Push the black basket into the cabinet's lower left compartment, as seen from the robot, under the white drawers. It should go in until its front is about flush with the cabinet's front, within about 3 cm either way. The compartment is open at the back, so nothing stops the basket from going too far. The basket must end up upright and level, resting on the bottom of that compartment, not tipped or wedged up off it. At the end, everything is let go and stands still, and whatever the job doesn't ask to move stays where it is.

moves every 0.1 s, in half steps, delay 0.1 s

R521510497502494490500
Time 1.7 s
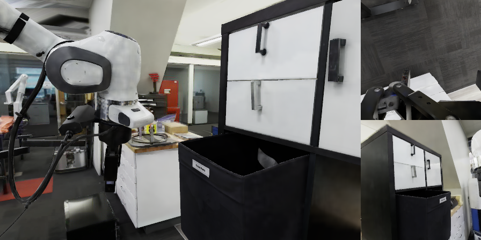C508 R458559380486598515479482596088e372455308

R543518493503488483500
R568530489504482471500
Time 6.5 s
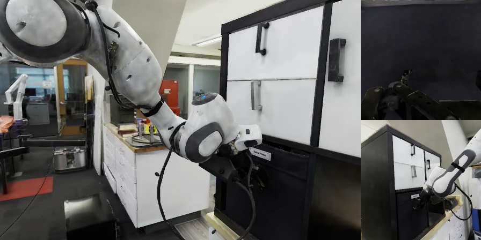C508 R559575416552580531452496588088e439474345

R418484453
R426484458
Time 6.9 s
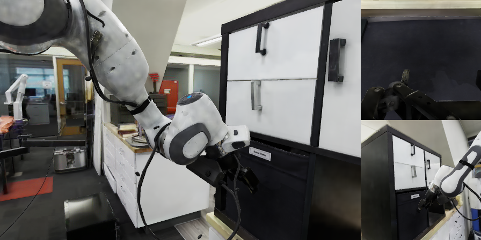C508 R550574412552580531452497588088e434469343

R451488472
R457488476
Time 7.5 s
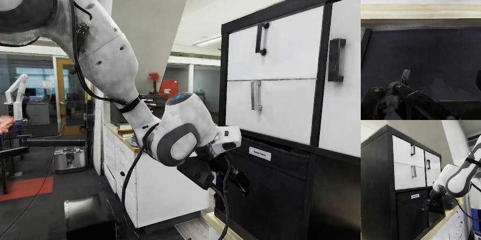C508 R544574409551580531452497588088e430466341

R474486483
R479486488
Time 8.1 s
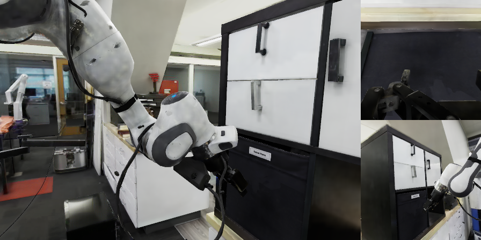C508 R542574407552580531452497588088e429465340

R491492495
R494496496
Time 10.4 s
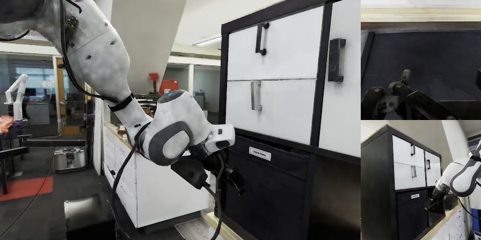C508 R541573407552580531452498588088e427464339

hold
hold
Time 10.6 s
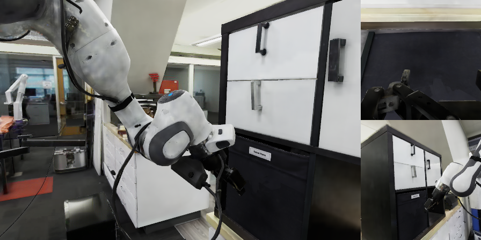C508 R541573407552580531452498588088e427464339

hold
hold
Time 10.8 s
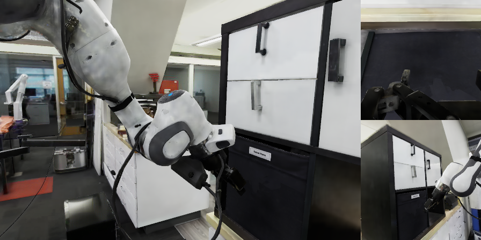C508 R541573407552580531452498588088e427464339

hold
hold
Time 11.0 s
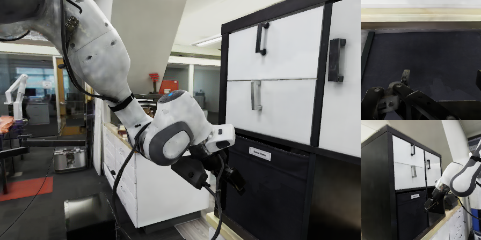C508 R541573407552580531452498588088e427464339

hold
hold
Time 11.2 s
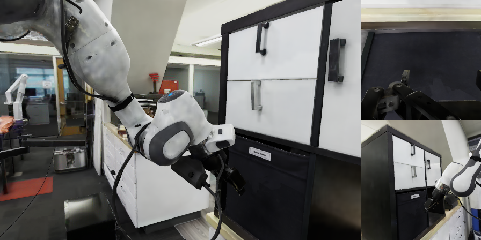C508 R541573407552580531452498588088e427464339

hold
hold
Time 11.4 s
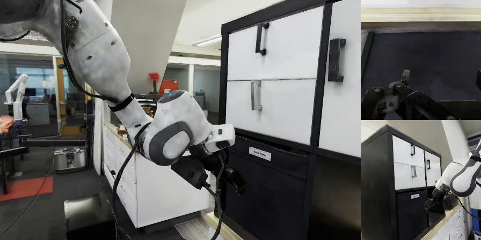C508 R541573407552580531452498588088e427464339

hold
hold
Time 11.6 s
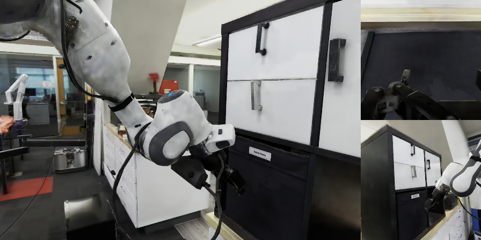C508 R541573407552580531452498588088e427464339

done
